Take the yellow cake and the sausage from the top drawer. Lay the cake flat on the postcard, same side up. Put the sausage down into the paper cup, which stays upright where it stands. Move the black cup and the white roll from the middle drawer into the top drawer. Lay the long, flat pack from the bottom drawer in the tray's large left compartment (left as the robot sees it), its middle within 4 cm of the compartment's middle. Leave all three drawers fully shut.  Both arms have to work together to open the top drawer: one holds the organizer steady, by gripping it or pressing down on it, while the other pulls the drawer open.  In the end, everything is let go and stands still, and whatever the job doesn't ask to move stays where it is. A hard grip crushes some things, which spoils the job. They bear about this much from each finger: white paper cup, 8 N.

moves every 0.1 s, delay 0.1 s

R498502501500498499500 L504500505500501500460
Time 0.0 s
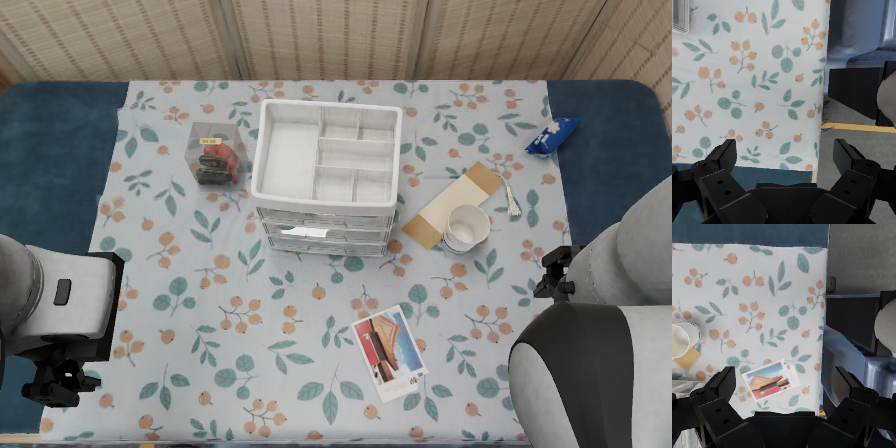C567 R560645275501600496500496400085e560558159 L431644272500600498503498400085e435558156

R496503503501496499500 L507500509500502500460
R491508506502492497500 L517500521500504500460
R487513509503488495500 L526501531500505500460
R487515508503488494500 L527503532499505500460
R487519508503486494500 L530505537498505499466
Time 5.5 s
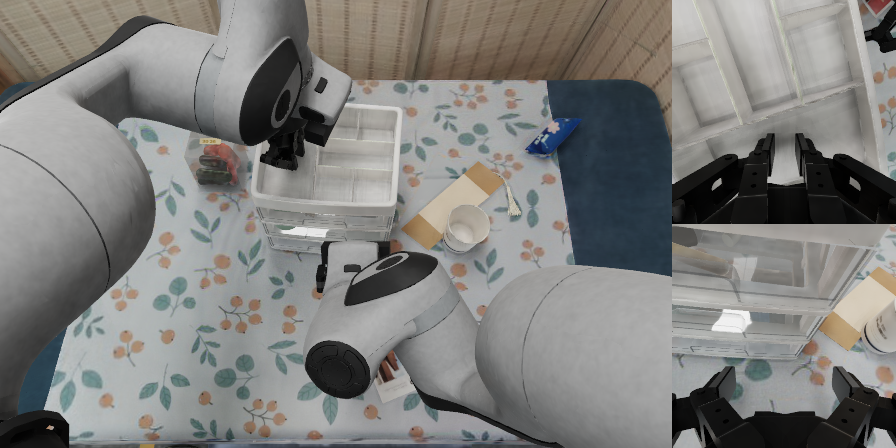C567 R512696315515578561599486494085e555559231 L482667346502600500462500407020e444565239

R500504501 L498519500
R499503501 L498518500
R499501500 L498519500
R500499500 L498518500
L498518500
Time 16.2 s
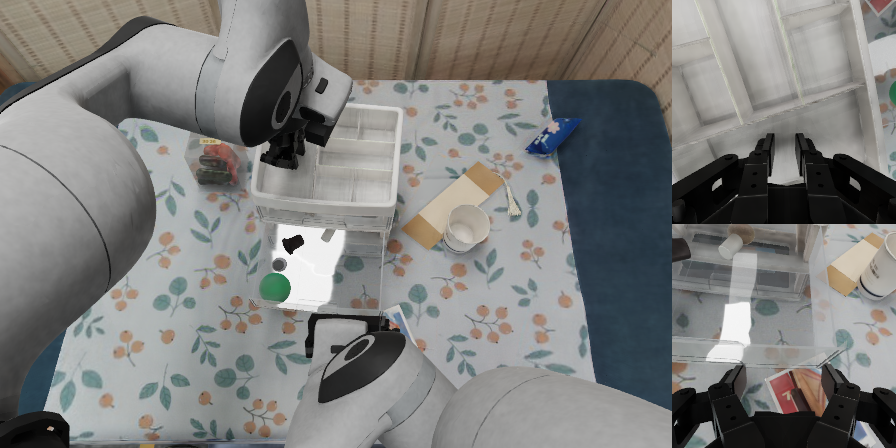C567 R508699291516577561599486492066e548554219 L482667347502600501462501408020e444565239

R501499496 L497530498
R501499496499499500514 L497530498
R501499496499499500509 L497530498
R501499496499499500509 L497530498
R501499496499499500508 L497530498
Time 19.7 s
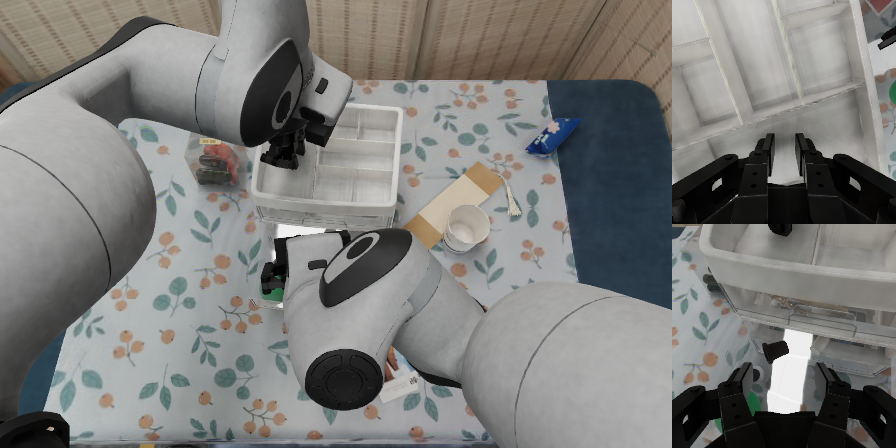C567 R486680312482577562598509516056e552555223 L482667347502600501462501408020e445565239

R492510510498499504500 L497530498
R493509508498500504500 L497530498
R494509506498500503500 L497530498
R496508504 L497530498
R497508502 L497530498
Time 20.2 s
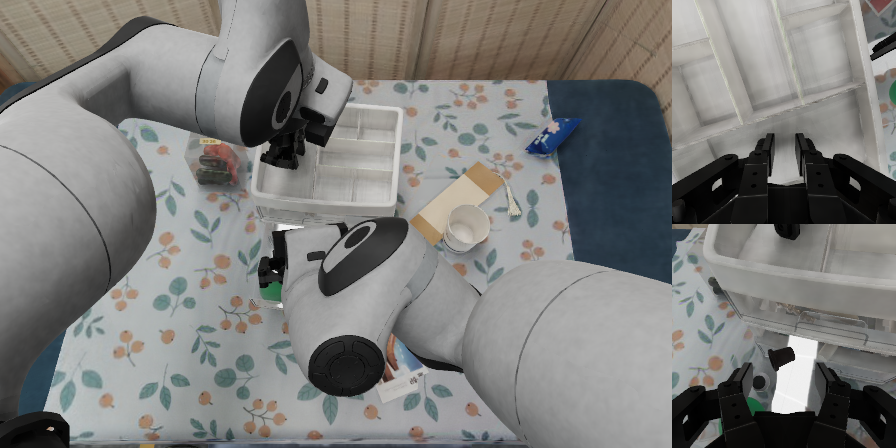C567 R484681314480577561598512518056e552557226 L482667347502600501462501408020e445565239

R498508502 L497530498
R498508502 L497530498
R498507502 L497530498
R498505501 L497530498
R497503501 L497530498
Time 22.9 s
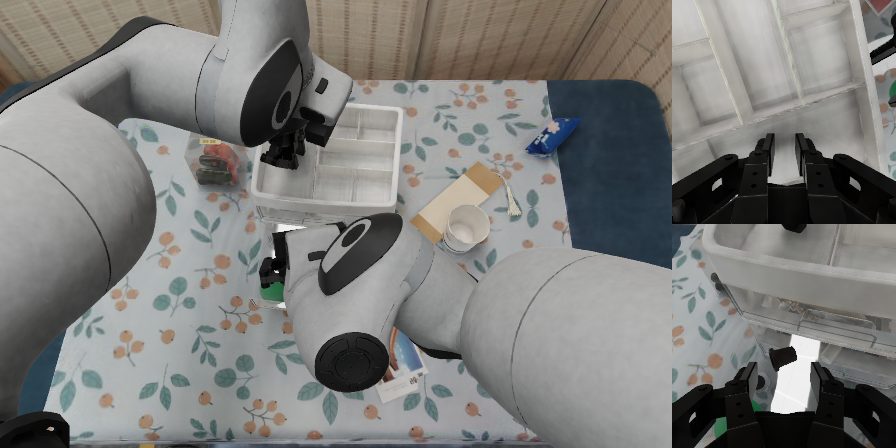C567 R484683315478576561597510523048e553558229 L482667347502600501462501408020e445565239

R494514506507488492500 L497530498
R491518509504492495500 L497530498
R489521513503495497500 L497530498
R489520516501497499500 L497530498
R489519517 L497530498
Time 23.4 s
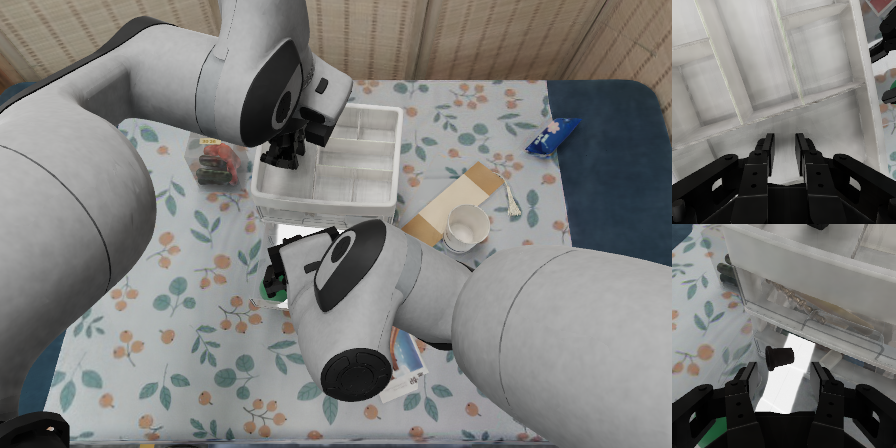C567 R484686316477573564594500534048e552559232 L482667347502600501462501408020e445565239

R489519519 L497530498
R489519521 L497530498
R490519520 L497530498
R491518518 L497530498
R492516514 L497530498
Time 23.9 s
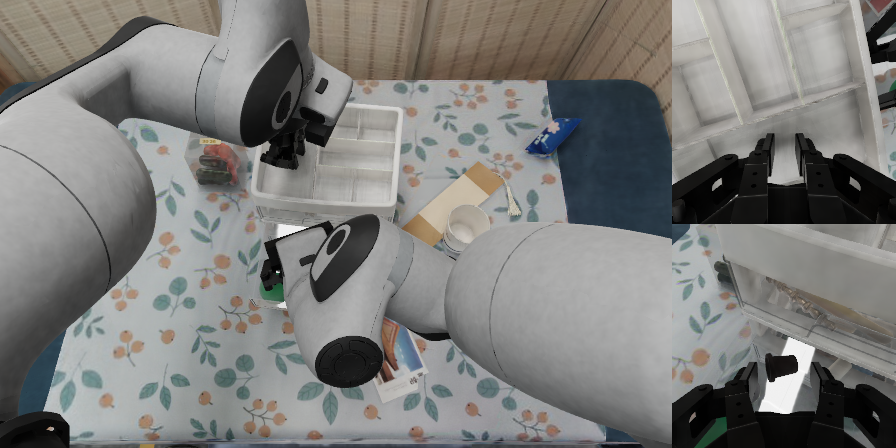C567 R482691320476573564594500534048e553563238 L482667347502600501462501408020e445565239

R493513511 L497530498
R494510509 L497530498
R494508508 L497530498
R495507508 L497530498
R496506507 L497530498
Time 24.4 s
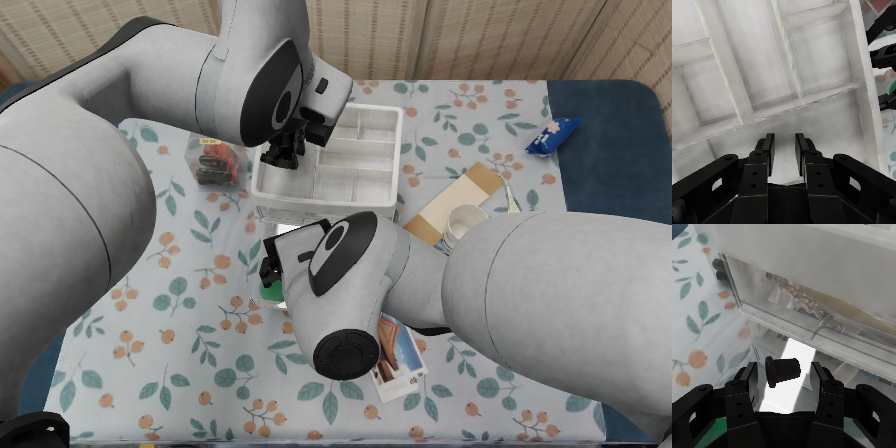C567 R481692321476573564594500535048e553565241 L482667347502600501462501408020e445565239

R497505505500499500460 L497530498
R499504503500499500460 L497530498
R499502501500500500460 L497530498
R500499500500500500464 L497530498
R501499498500500500468 L497530498
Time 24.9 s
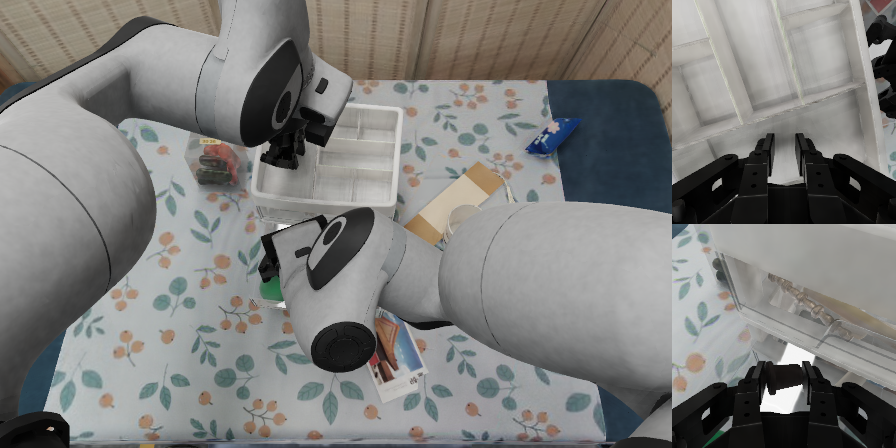C567 R480694323475573564593500536032e554566243 L482667347502600501462501408020e445565239

R501499497500500500468 L497530498
R501499497500500500468 L497530498
R501499497 L497530498
R501499497 L497530498
R501499497 L497530498
R501499497 L497530498
R503491490 L497530498
R506483483 L497530498
R509472474 L497530498
R513462468 L497530498
R515462472 L497530498
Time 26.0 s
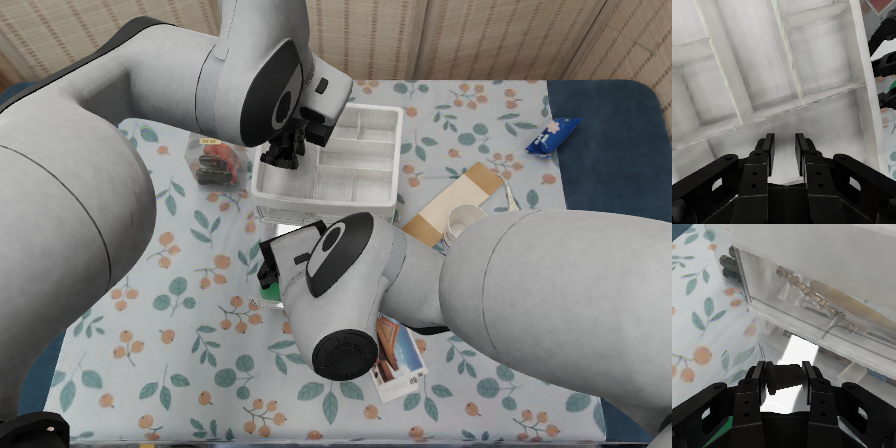C567 R480692319474573563593500538032e553564240 L482667347502600501462501408020e445565239

R515466477 L497530498
R512476485500503500490 L497530498
R510485491500504500490 L497530498
R507491495499504501490 L497530498
R505495496499503501490 L497530498
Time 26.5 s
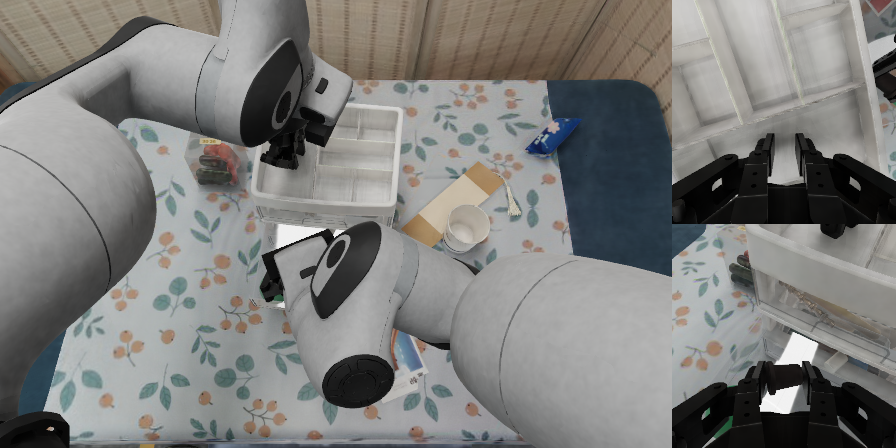C567 R483684313475573564592498539032e552558229 L482667347502600501462501408020e445565239

R504496497499503501490 L497530498
R504496498499503501490 L497530498
R503495498499503501490 L497530498
R502495498 L497530498
R501496499 L497530498
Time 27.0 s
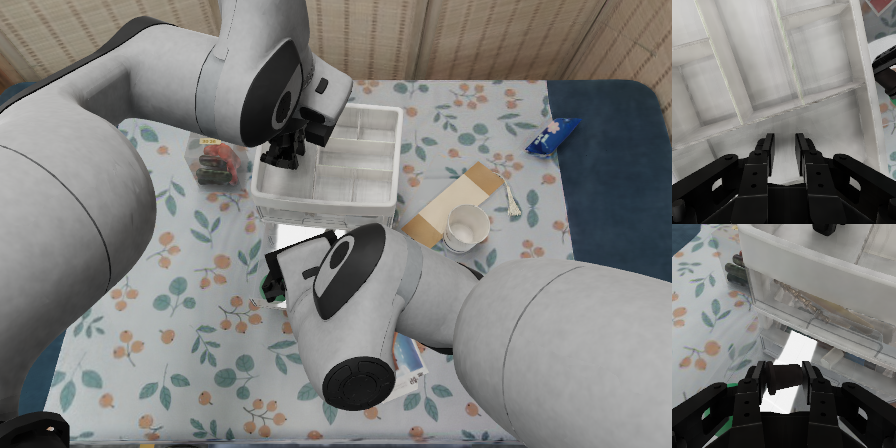C567 R484683313476573564593499536032e552557228 L482667347502600501462501408020e445565239

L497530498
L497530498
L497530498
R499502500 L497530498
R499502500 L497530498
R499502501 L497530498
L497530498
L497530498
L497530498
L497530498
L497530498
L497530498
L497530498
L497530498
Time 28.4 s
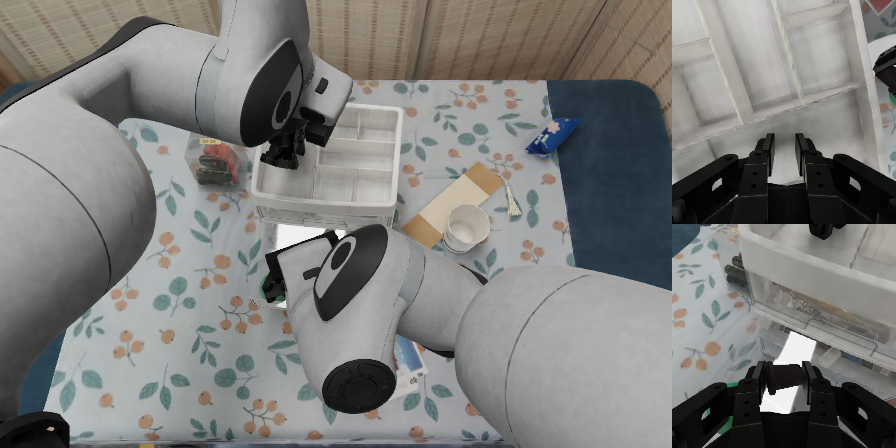C567 R484682312476573564593499536032e552557226 L482667347502600501462501408020e445565239

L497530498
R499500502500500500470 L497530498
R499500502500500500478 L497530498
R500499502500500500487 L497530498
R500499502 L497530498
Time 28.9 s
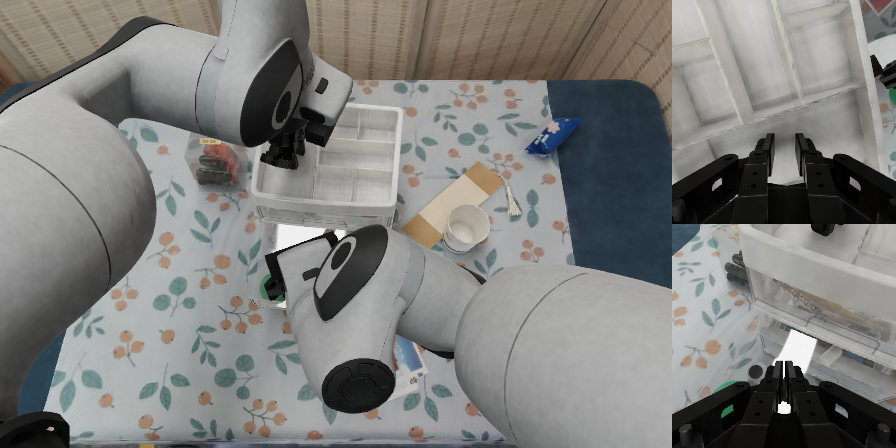C567 R484683312476573564593499536003e552557227 L482667347502600501462501408020e445565239

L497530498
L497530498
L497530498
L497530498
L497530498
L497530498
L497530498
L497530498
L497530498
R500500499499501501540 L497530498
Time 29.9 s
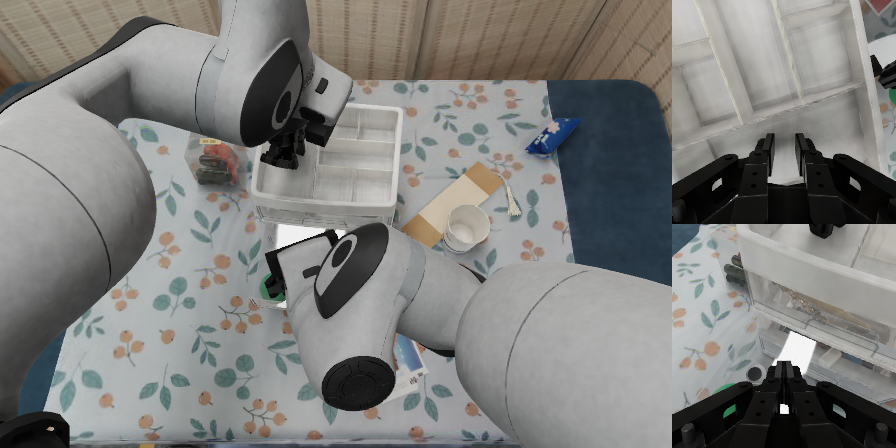C567 R484683313476573564593499536002e552557227 L482667347502600501462501408020e445565239

R500500499497502501540 L497530498
R501500498493506500540 L497530498
R502500497489509500535 L497530498
R502500495485512500526 L497530498
R502500493485512500517 L497530498
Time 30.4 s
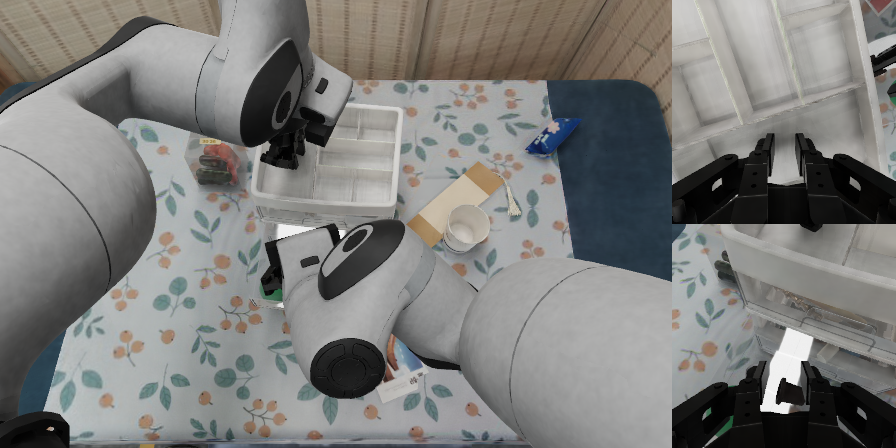C567 R484683313481578559596502528035e552557227 L482667347502600501462501408020e445565239

R503501491487509499508 L497530498
R505502488486510499500 L497530498
R507502486484512499500 L497530498
R508501484482515498500 L497530498
R510499483481516497500 L497530498
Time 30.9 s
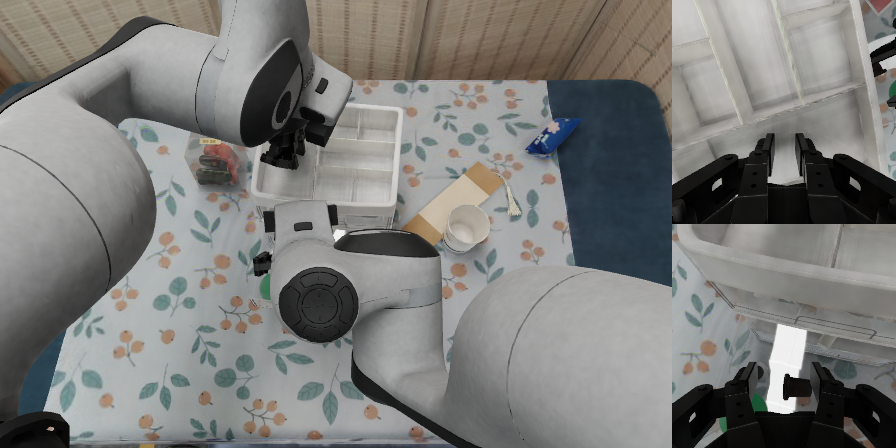C567 R484683314487589544599509512048e552557227 L482667347502600501462501408020e445565239

R511498482481516496500 L497530498
R511497483481516496500 L497530498
R510497487484514496500 L497530498
R507497490486512496500 L497530498
R505497493490508497500 L497530498
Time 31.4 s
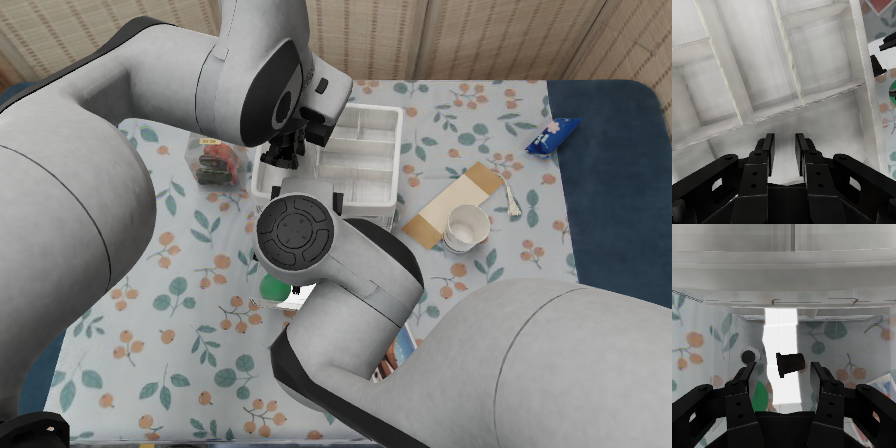C567 R486683310496597523599507490048e551556225 L482667347502600501462501408020e445565239

R503499494493505498500 L497530498
R501500494496503498500 L497530498
R500501494497502498500 L497530498
R500501494 L497530498
R500500495 L497530498
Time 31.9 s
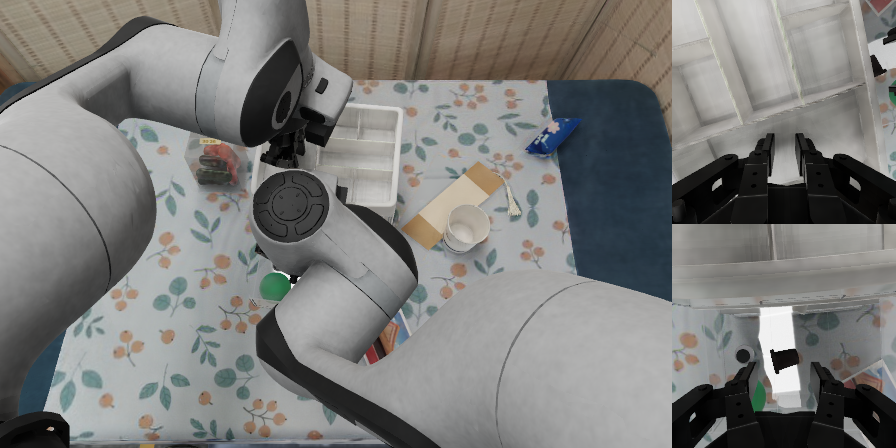C567 R487683310498598517599505484048e552556225 L482667347502600501462501408020e445565239

R500500496 L497530498
R500500498 L497530498
L497530498
L497530498
L497530498
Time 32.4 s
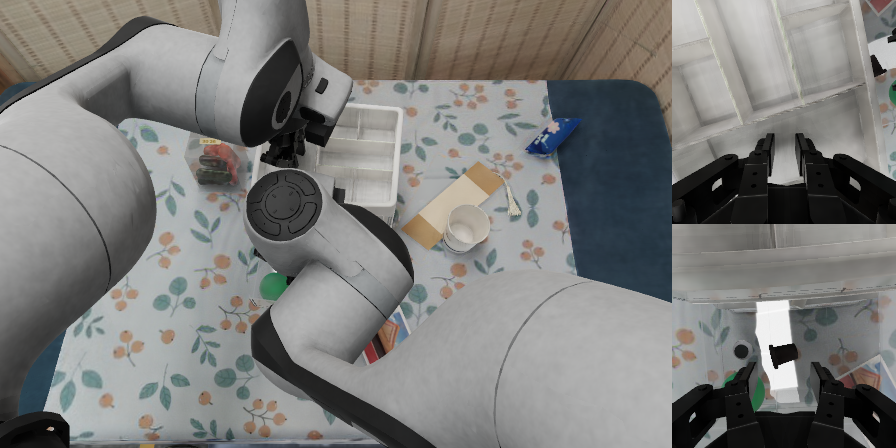C567 R487683309500599516599503483048e551556225 L482667347502600501462501408020e445565239

L497530498
L497530498
R500507502501496501500 L497530498
R501514503501492503500 L497530498
R501520504501490503500 L497530498
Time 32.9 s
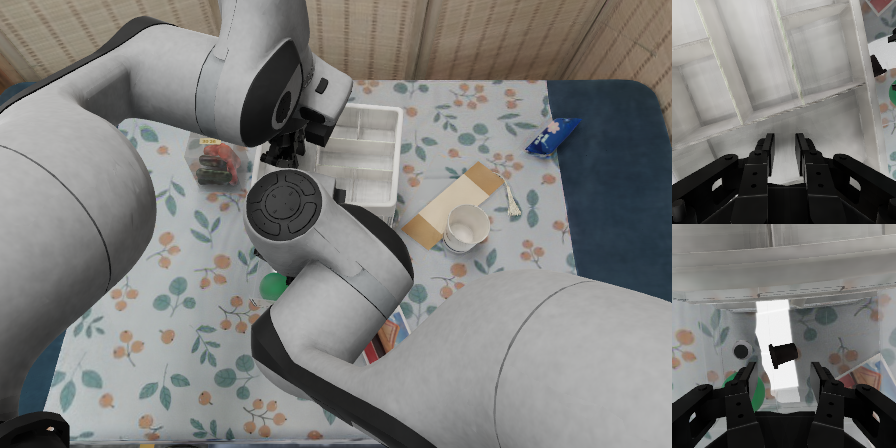C567 R487683309499599515598503483048e552557226 L482667347502600501462501408020e445565239

R501523505502490504500 L497530498
R501524505502492503500 L497530498
R500524504502494502500 L497530498
R499522503502495502500 L497530498
R497520503502497501500 L497530498
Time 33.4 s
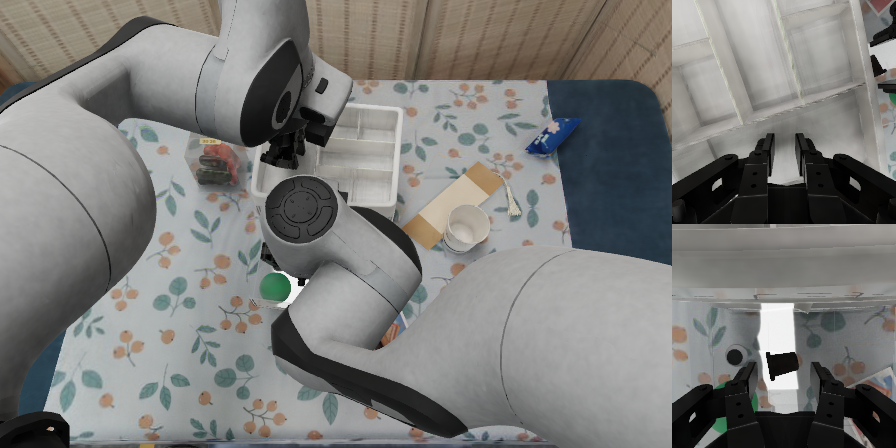C567 R488690310496599515599505490048e554559232 L482667347502600501462501408020e445565239

R496514502502498501500 L497530498
R496510503 L497530498
R496505504502498501500 L497530498
R496502504502498501500 L497530498
R497501504503498501500 L497530498
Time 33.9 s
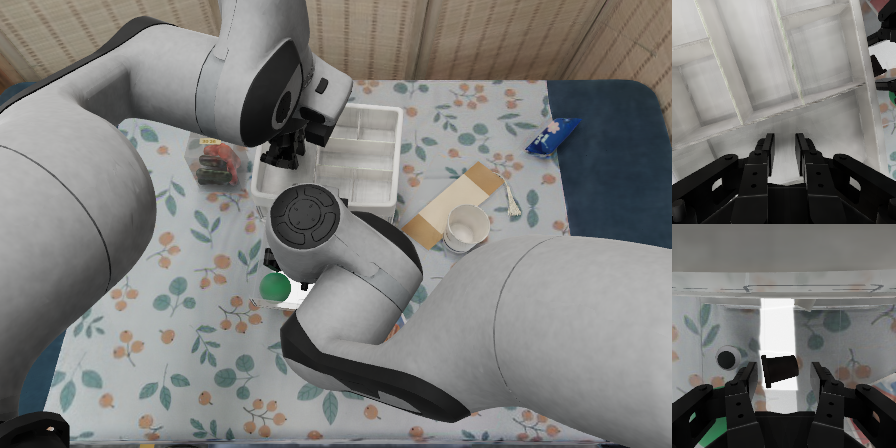C567 R488695310496599514599506491048e554561236 L482667347502600501462501408020e445565239

R497501503503498501500 L497530498
R497500503503498501460 L497530498
R498500502502499501460 L497530498
R500489500501500500460 L497530498
R501478499500500500464 L497530498
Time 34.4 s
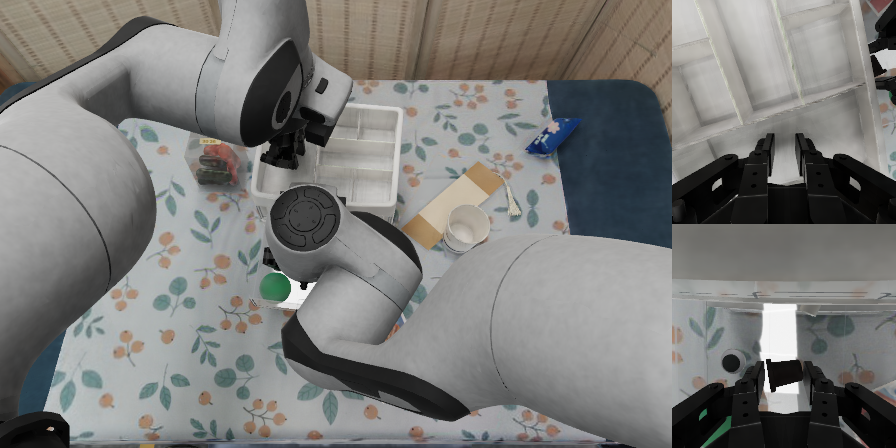C567 R487695311495599516599507492031e554561235 L482667347502600501462501408020e445565239

R507465494500500500469 L497530498
R514455489500499499469 L497530498
R520458487500499498469 L497530498
R523467484501499496490 L497530498
R521481484500499495490 L497530498
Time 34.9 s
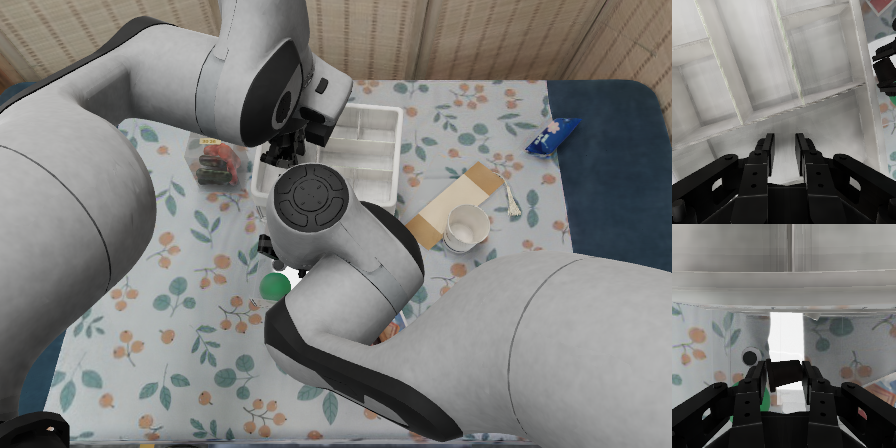C567 R486684312491598516599511491031e554558229 L482667347502600501462501408020e445565239

R517492485500499496490 L497530498
R513498487499499497490 L497530498
R511500488499499497490 L497530498
R510500490499499498490 L497530498
R509500491 L497530498
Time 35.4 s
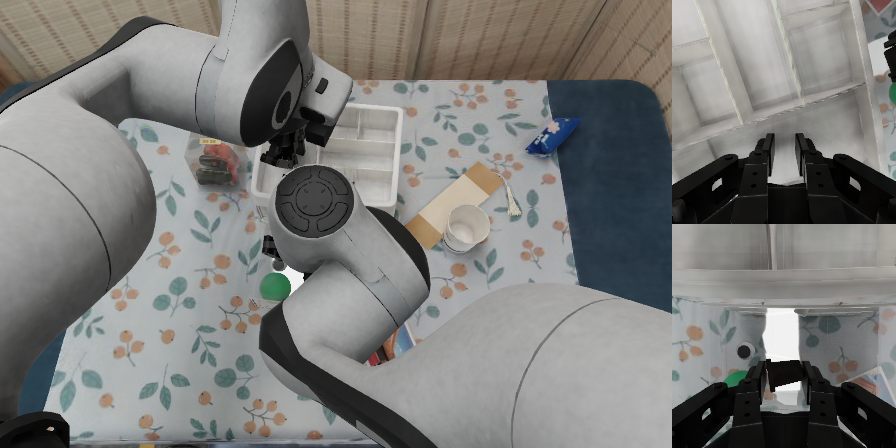C567 R489681310493598517599509491031e552555222 L482667347502600501462501408020e445565239

R508499493 L497530498
R506498495 L497530498
R503498497 L497530498
R501499498 L497530498
L497530498
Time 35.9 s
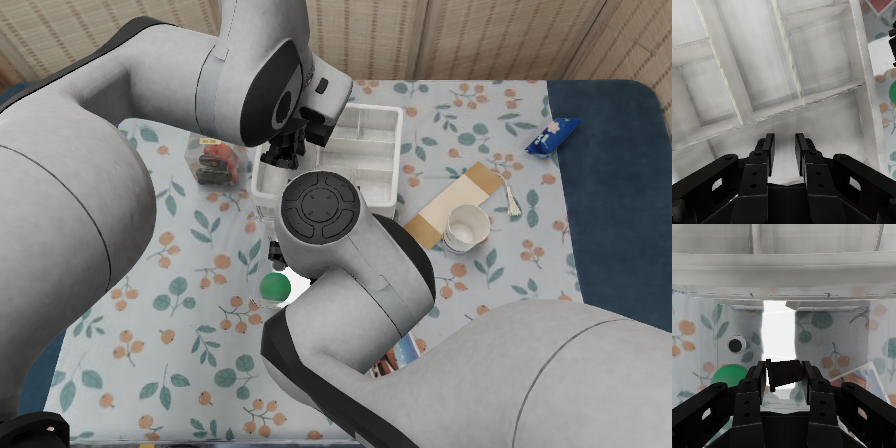C567 R491680308494598517599507492031e552554220 L482667347502600501462501408020e445565239

L497530498
L497530498
L497530498
L497530498
L497530498
R499501501 L497530498
R499501501 L497530498
R499501501 L497530498
R499501501 L497530498
R499501501 L497530498
R499501501 L497530498
R499500501 L497530498
R499500502 L497530498
R499499502 L497530498
R499499502 L497530498
R504498501 L497530498
R510498500 L497530498
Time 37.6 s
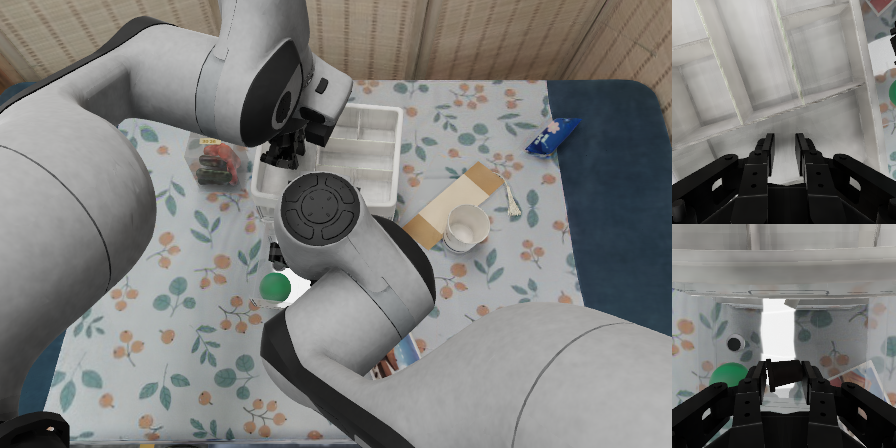C567 R491681308495598517599507492031e551554219 L482667347502600501462501408020e445565239

R525496497 L497530498
R538494495 L497530498
R540493493 L497530498
R546491490503500497490 L497530498
R549490488503499496490 L497530498
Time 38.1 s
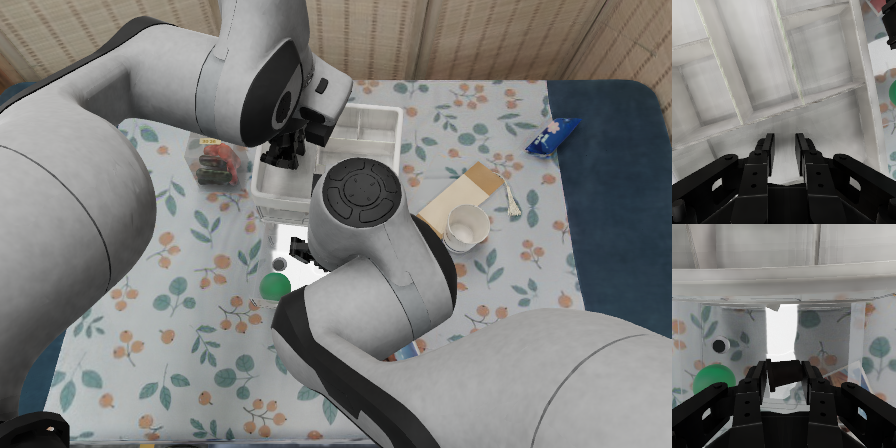C567 R499680308491599513599510492031e551553216 L482667347502600501462501408020e445565239

R554489486503499496490 L497530498
R544491488503500496490 L497530498
R545494487503500496490 L497525498
R545497485503500496490 L497520498
R547500485502500496490 L497516498
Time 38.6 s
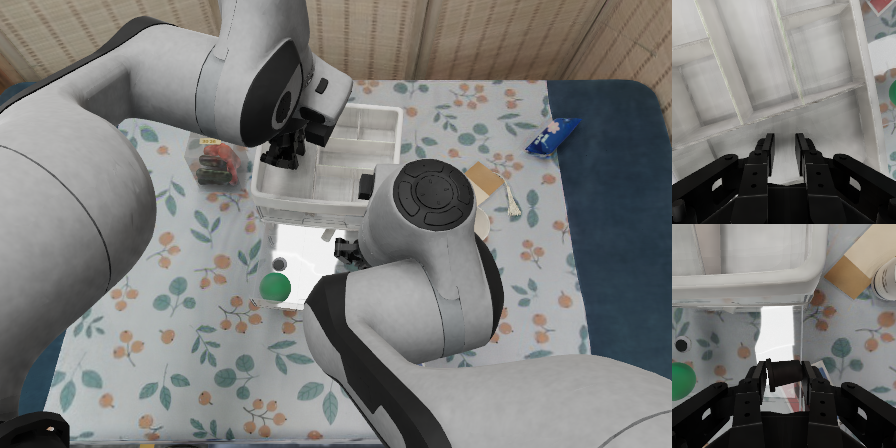C567 R514678307492599514599510492031e549552207 L482667347502600501462501408020e445565239

R547509485502500497490 L497502498
R544517486502500497490 L497488498
R538522488503500498472 L497477498
R534530490503500498472 L497470496500503503515
R531536492503500498472 L497467493501505504515
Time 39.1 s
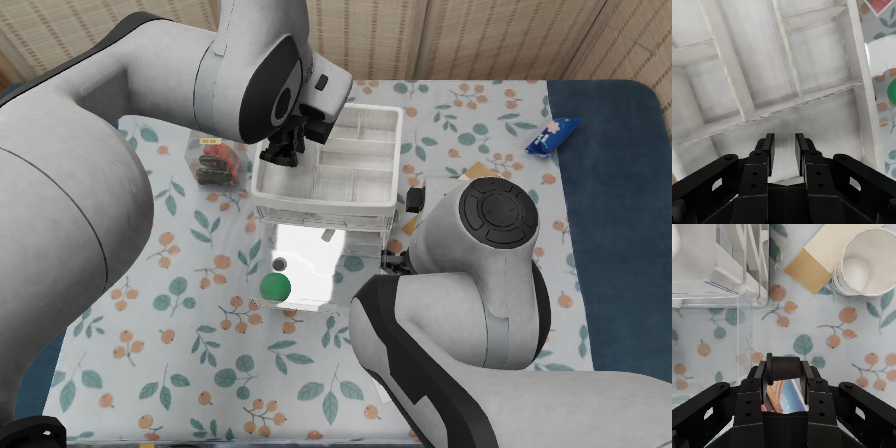C567 R530683304493599514599508492029e550551206 L482664347502600501462501408022e444565238

R529541493 L498469491501507504512
R526545495 L498479485503512506500
R523548496 L499488480505516508500
R513536498 L498497481504513507500
R505537498 L498503476506516508500
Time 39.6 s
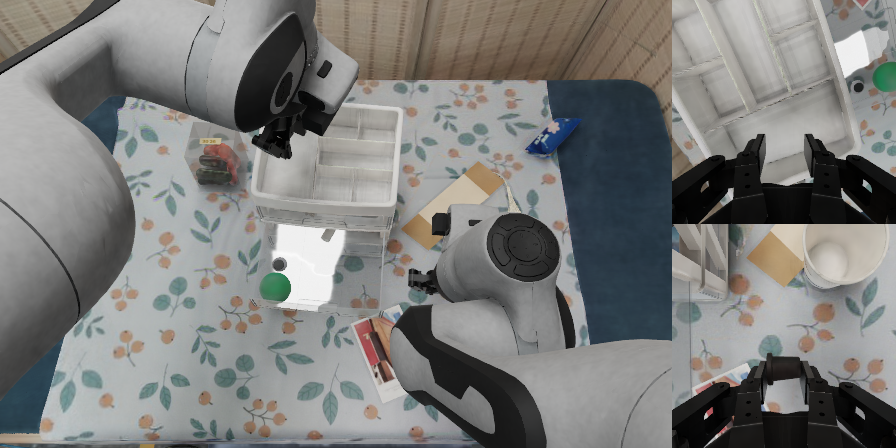C567 R541697302496599515600505494029e557553217 L483654345497600505452503412035e444561233

R499538500 L497505474508519509500
R496535501 L496505470510523510500
R492533502 L496504466511524510500
R491524503 L496503464511525510500
R491516505 L495502464511525510500
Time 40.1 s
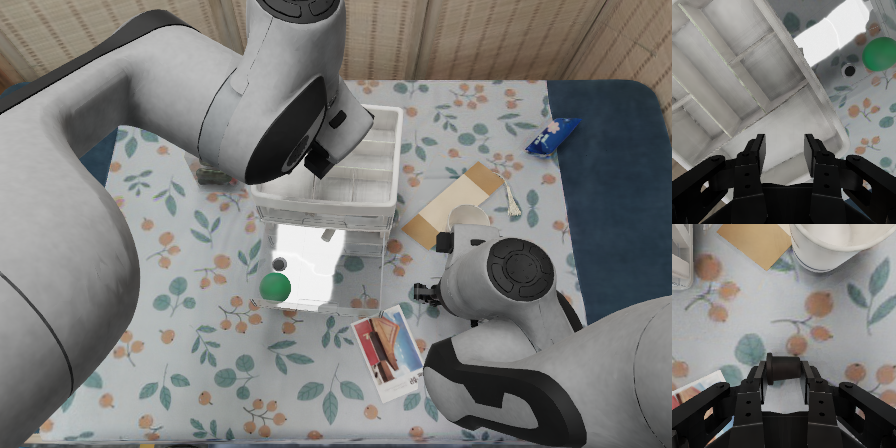C567 R544710301496599515600505493029e563558230 L484654338490598516433505426035e444557225

R492508506 L495502464511525511500
R500500500500500500490 L500500500500500500500
L500500500500500500500
L500500507
L500504504
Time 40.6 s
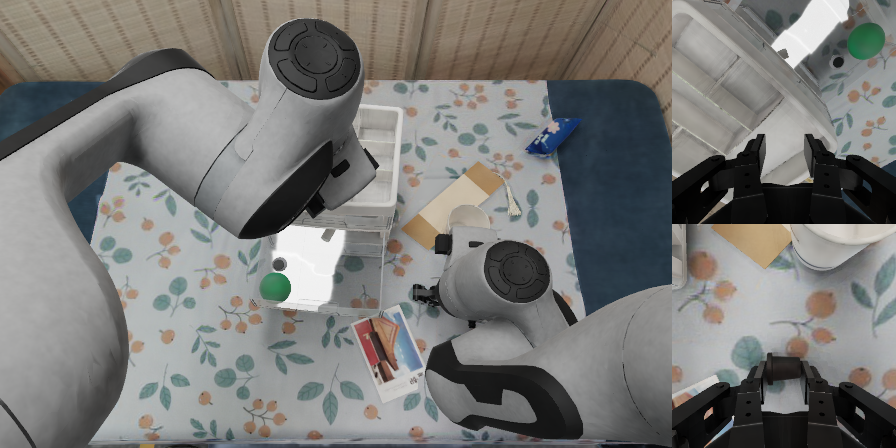C567 R544711301496599515600505493029e563559233 L484653333487596525422506437035e444554217

L500506502
L500506502
L500506502
L500505502
L500504502
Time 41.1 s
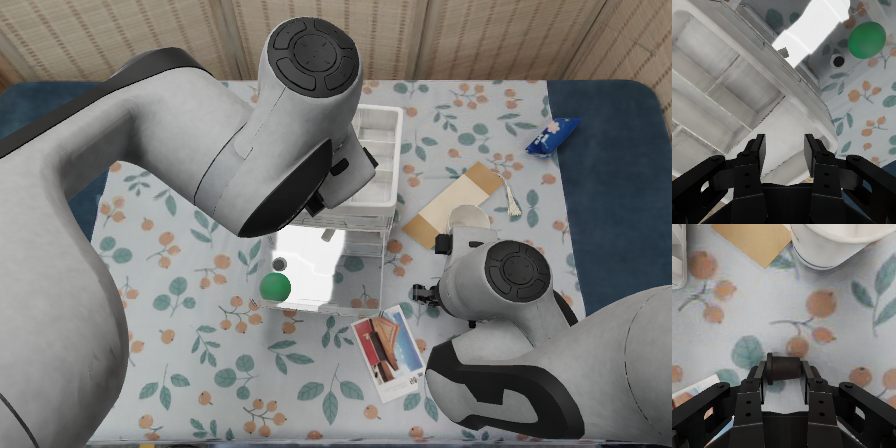C567 R543712301496599515600505493029e563559233 L484654333487596525423505437035e444554217

L500502503
L500500502
L500499502
hold
hold
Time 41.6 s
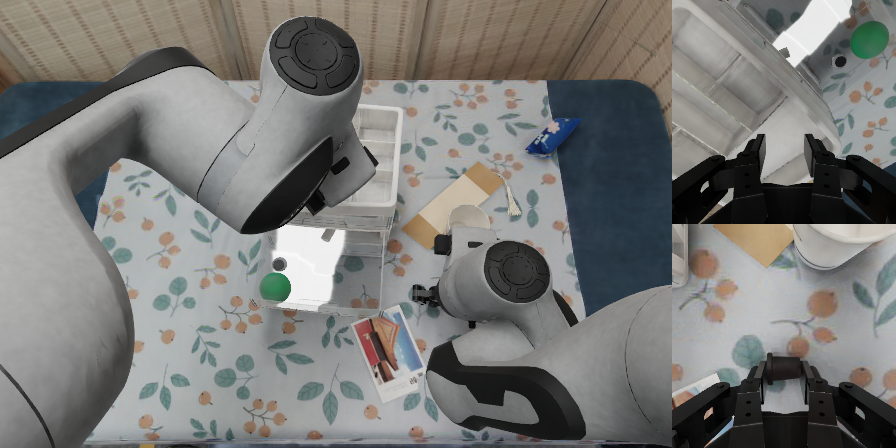C567 R543711301496599515600505494029e563559233 L484655334487596524423505437035e444555218

hold
hold
hold
R500501500 L499500496500502501500
L499500495501503502500
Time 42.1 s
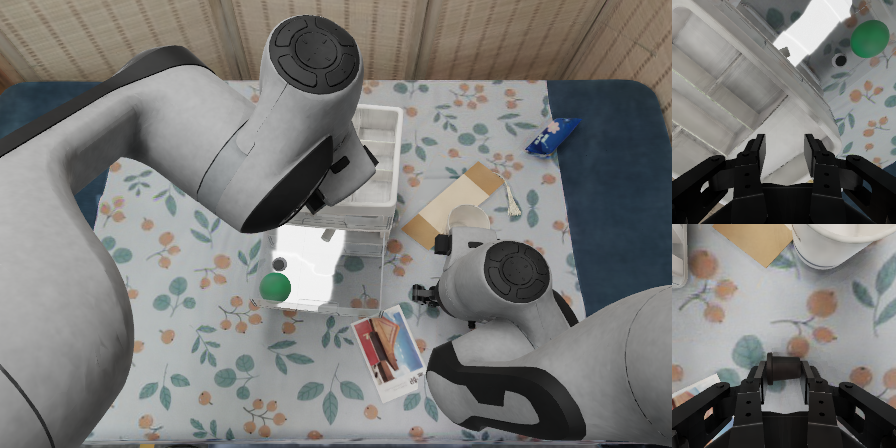C567 R543711301496599515600505493029e563559233 L484655334487596524422505437035e444555218

R500502500 L499501488504508504500
R500504500 L499502482506513506500
R501504500 L500503474509518507500
R501505500 L500502467510521508500
R501504500 L498501462511523508500
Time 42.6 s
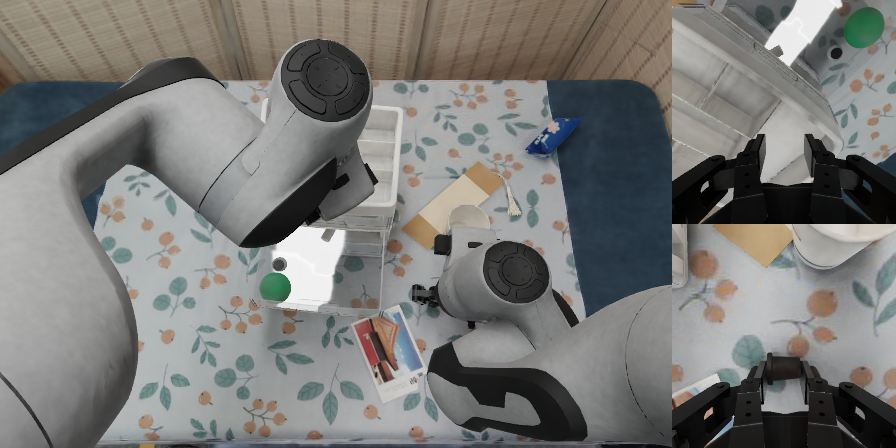C567 R543712301496599515600505493029e563559233 L485656332484594529415502448035e444554216

R501504500 L496500459512524509500
R501504500500500500520 L496502459513525508500
R501504500500500500520 L496504460513525508500
R501504500500500500520 L499513464513524506500
R500503501500500501513 L501521469514524504500
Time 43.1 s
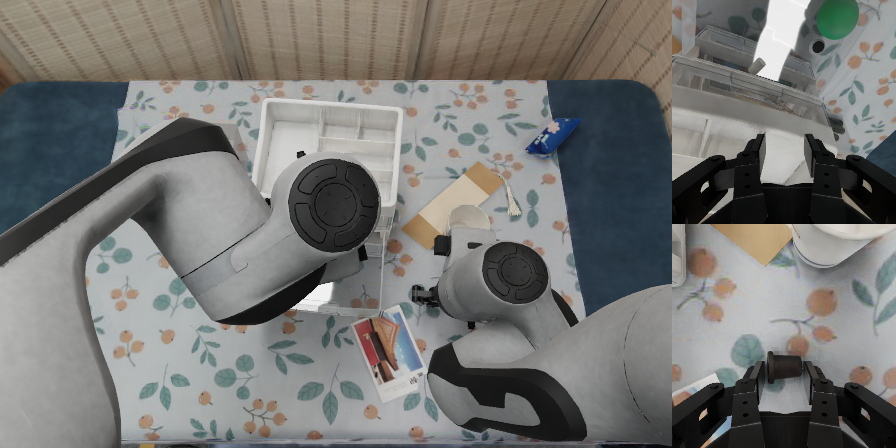C567 R544712301496599515600505493040e563560233 L485658323484587546403496475035e442551206

R498500503 L503529476514521500500
R498498505 L502527480510515498500
R498497504 L504529484508513497500
R499497503 L506525487506511496500
R499498501 L510528489506512495500
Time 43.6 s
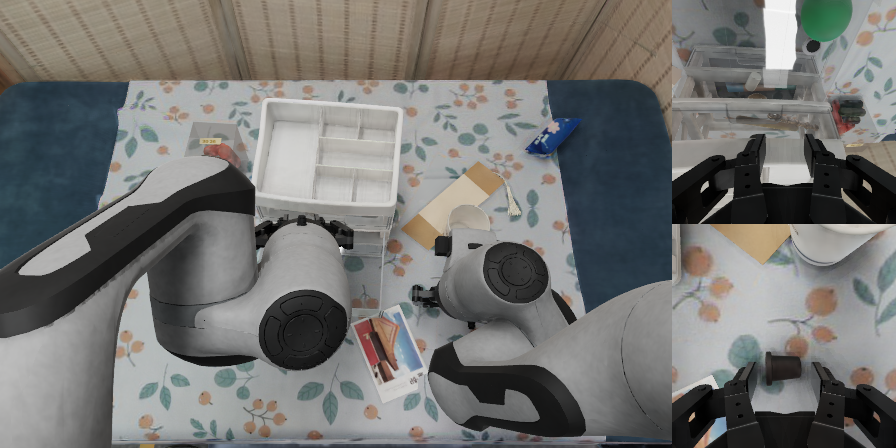C567 R544713301496599515600505493049e563560234 L485666319493578562400492498035e441551206

L510527490504510495500
L513531492505512495500
L513528494504510495500
L515529494504511495500
L514529494504511495500
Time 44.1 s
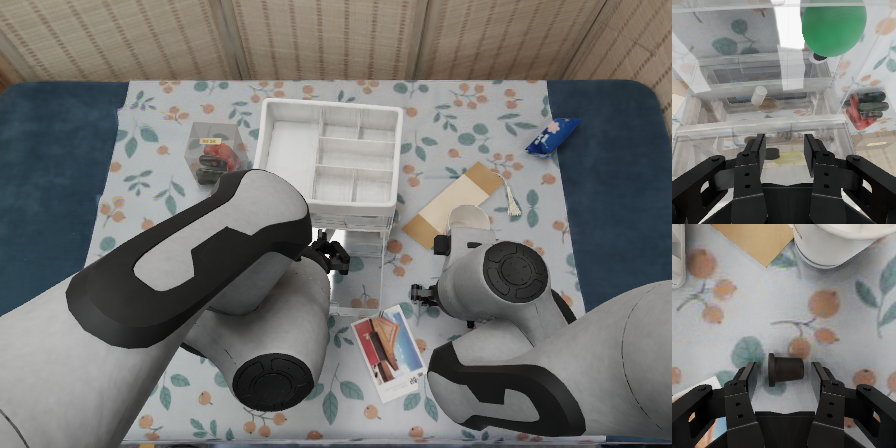C567 R543713301495599515600506493049e563560234 L487674317503571570401492512035e442553212

L512527494504510496500
L511524494503508496500
L509520494502506497500
L508516494501505497500
L507515494501505497500
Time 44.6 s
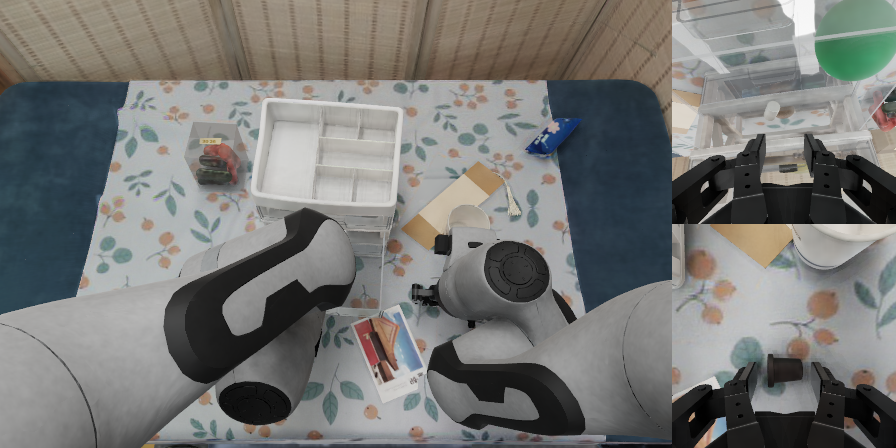C567 R543713302495599515600506493049e563560234 L489682317512566574403492523035e443555219

L506514493501505497500
L505515493501505497500
L504515492500504498500
L502513492499503498500
L501511491
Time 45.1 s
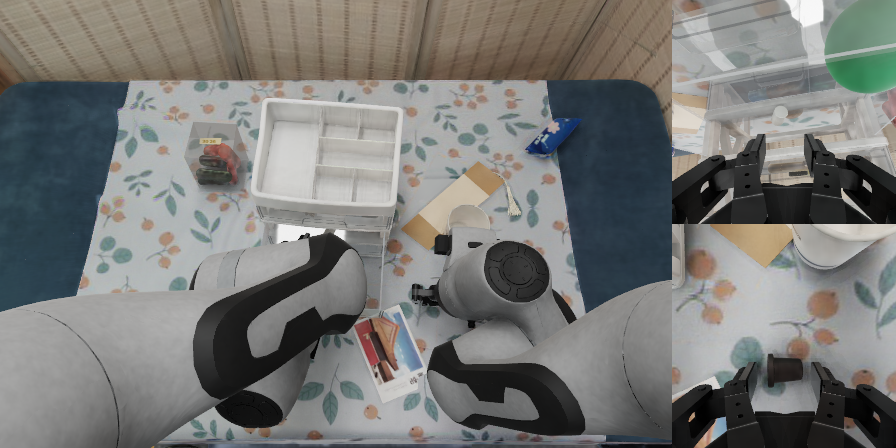C567 R543713301495599515600506493049e563560234 L491685318517563576404492529035e444556221

L500508492
L500507492
L500506492
L500506492
L499506492
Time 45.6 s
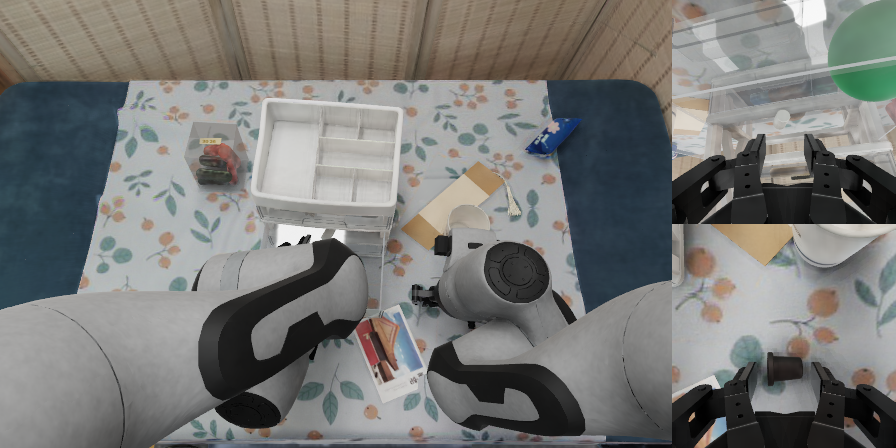C567 R543713301495599515600506493049e563560234 L492686318518563576405493529035e444556222

L498505493
L498503494
L498501496
L499499498
L500498499
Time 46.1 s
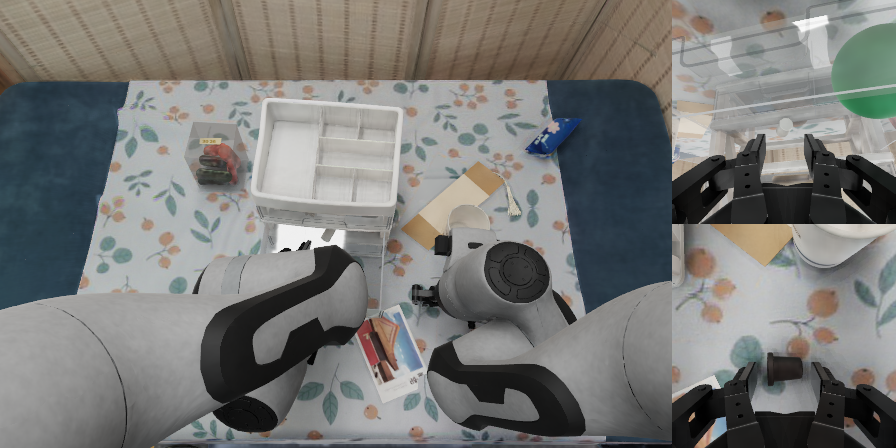C567 R543713301495599515600506493049e563560234 L491688316519564574405494529035e444556223

L500498500
L500498500
L500498500
L500498500
L500498500
L500498500
L500498500
L500498500
L500498500
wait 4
